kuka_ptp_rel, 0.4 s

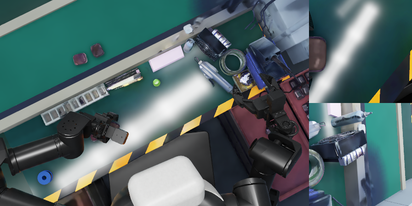R joints 19 -7 -27 -153 19 70 60, 377 -337 208, 78 22 -58, 27 -96 0, 92. L joints -74 66 -113 -132 1 35 -49, 248 176 24, -12 -21 -97, -87 49 0, 63. Camera 263 4 1422, 5 -1 -100, -11 -99 0

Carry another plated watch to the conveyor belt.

L: PTP_REL {A1 0.95, A2 -0.66, A3 -0.34, A4 1.13, A5 -0.32, A6 -0.21, A7 1.27}
L: GRIP(56.5)
